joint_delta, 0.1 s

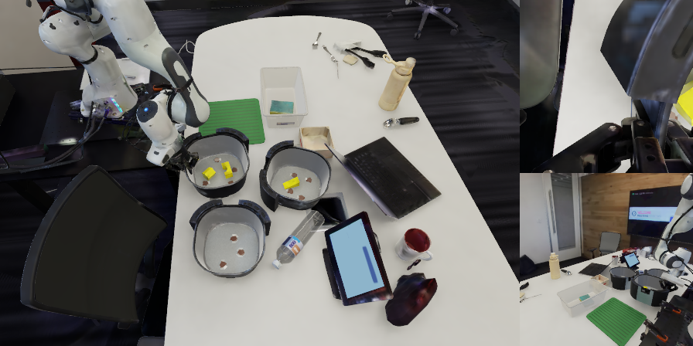R joints -51 31 6 -141 76 175 -39, 262 -326 113, 17 2 -99, 98 11 17, 6. Camera 443 -1034 1120, 7 55 -83, 99 -13 0

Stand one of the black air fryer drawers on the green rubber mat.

R501503501505501502499495
